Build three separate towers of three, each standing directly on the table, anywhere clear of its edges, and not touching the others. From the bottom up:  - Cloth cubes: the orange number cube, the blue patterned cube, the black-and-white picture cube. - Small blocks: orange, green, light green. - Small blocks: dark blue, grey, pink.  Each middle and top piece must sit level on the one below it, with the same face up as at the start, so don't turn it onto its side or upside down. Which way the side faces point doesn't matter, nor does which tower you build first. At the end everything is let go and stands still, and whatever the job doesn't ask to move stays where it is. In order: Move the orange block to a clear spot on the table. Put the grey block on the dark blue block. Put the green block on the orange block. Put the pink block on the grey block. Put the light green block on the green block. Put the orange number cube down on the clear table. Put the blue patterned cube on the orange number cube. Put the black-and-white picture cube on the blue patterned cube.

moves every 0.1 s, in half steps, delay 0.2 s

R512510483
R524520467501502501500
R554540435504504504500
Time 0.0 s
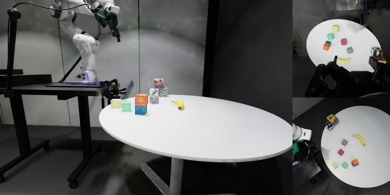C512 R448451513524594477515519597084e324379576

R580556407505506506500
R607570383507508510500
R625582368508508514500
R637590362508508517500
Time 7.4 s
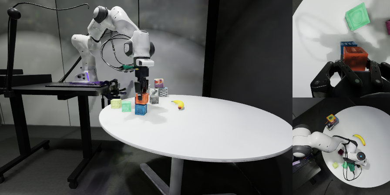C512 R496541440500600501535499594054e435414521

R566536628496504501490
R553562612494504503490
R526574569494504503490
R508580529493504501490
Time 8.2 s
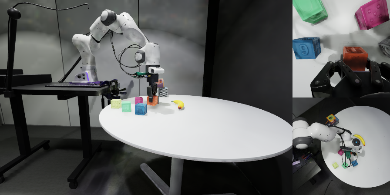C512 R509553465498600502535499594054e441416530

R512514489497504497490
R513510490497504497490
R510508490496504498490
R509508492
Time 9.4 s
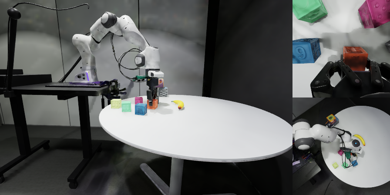C512 R510557464499600500537500593054e442420528

hold
hold
hold
R499498501500500500530
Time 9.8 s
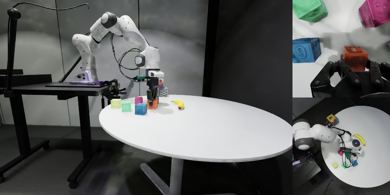C512 R510557464499600500536500593054e442420528

R499498501500500500530
R490486507503500503530
R481474515504500504522
R481450515504500504513
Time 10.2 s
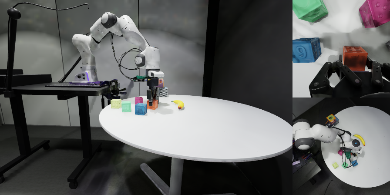C512 R510557464499600500536501593071e442420529

R481428515506500503500
R483406549507480504500
R485392580505462506500
R497402624503434503500
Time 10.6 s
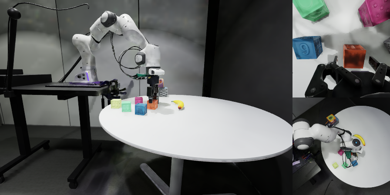C512 R511551463499600499535501594084e441415530

R507416659503416500500
R505446674503410500500
R498472673503414500500
R485510627503434500500
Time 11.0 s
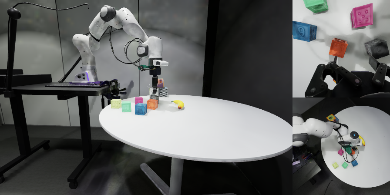C512 R516539481499600499500501600084e439405536

R478536584503454500500
R474544536501472501500
R476542509500484500500
R483532497500490500500
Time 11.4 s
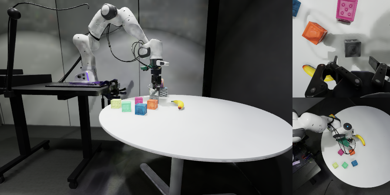C512 R516542499499600500473500596084e438401541

R489524497501494499500
R492514497
R492508497
R493504498
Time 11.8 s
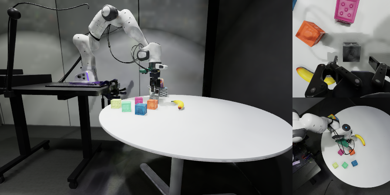C512 R515546499499600499471501596084e439402541

R494504500
R494504500
R494504500
R493502498
R494502500
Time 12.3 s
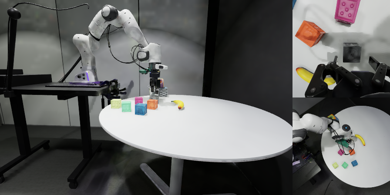C512 R515546499499600499470500595084e439403540

R496502501
hold
R501498504
R501498504
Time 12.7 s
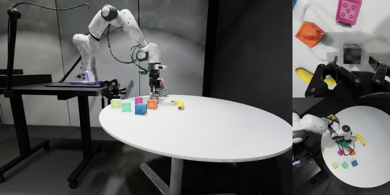C512 R514547498499600500469500595084e439403540

hold
hold
hold
R507506496499500499500
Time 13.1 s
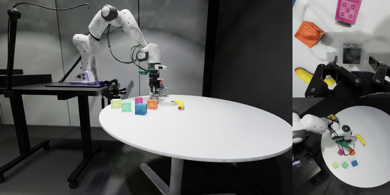C512 R514547499499600500469500595084e439403540

R514514492497500497500
R513530493
R511544495
R506554497
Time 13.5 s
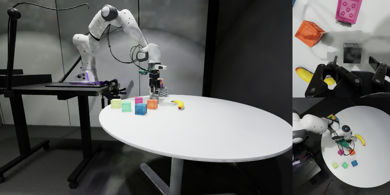C512 R515547498501600499470501595084e439403540

R503556500501498501500
R504548499
R506538497
R509524495
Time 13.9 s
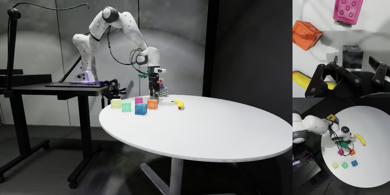C512 R513554499500600499469500595084e441406539

R511514495
R513508493
R513506493
R513506493
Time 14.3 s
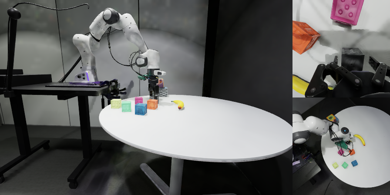C512 R513556499500600500469500595084e441408538

R509506495
R506506497
R503506500
hold
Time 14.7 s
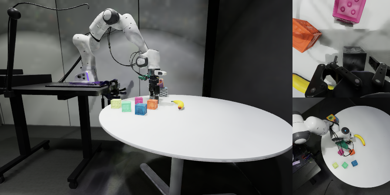C512 R514557498501600500469501595084e442409538

hold
hold
R497496500
R496496501
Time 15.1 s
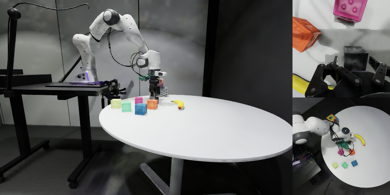C512 R515557498501600500469500595084e442410538

R496496501
R496496501
R496496501
R497496500
R497496500
R497496500
R497496500500502503460
R499496499500502503460
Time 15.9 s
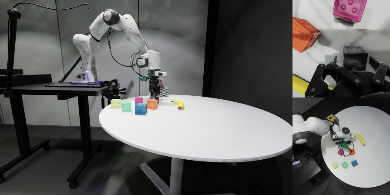C512 R514557499500600500469500595084e442410538

R500496500499502501460
R499496499499502501460
R499498499499502501460
R497498500499502501460
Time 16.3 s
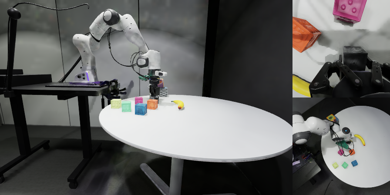C512 R514557499500600500469500595054e442410538

R490484504500502503460
R484468507501502504460
R479434490501508504490
R474402470500516503490
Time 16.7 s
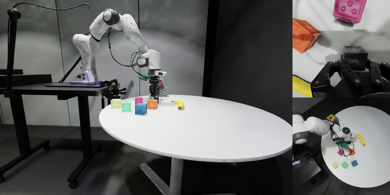C512 R514556498499600501470499595054e441408538

R461390432499526501490
R449390402500534500490
R444406377500542497490
R444424360500546497490
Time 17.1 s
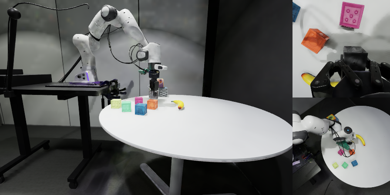C512 R511542489497600500480500598054e437402537

R446448353500546497490
R452466350500548497490
R456486349500546497490
R458500347500544497490
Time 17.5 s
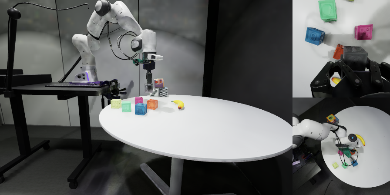C512 R502531466498600500504500600054e431397531

R464528355501538499490
R470550361500534500490
R487574399500524500490
R500590434500516500490
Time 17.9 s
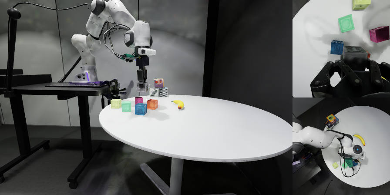C512 R493528445499600500525500597054e429401524

R514586465500508500490
R520574484
R522554488
R520538489
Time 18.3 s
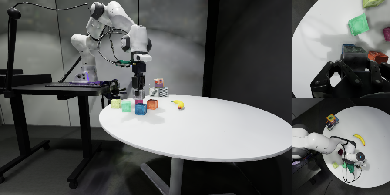C512 R490538438498600501531500595054e430409518

R519526488
R516520488
R514518489
R513518490
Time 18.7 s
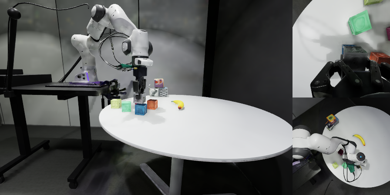C512 R491541438497600501531500595054e431412517

R513518490
R510518490
R507514490
R504508493
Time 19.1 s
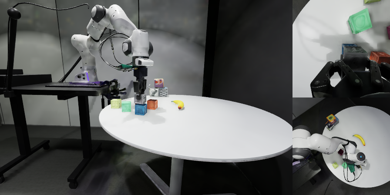C512 R492542438498600501531500595054e431413517

R502502496
hold
hold
hold
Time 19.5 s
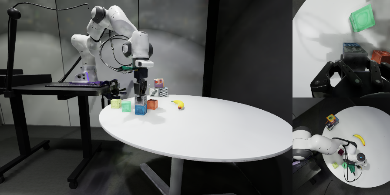C512 R493543436499600500532500595054e431415516

hold
R500498503500500500530
R499498501500500500530
R491484508501500501530
R485472517504500504522
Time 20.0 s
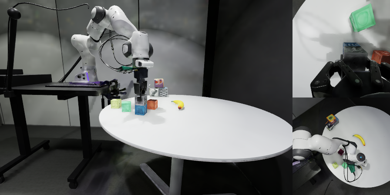C512 R493543436499600500532500595062e431415516

R483446516504500504513
R481420518504498504500
R442418538501478501500
R402426560499458501500
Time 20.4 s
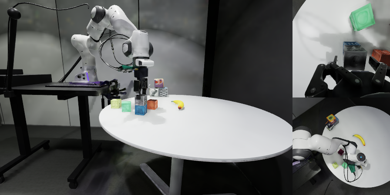C512 R494540436500600500532500595084e430412517

R363468583498440504500
R343504602498428504500
R370540595501438504500
R403560578503450503500
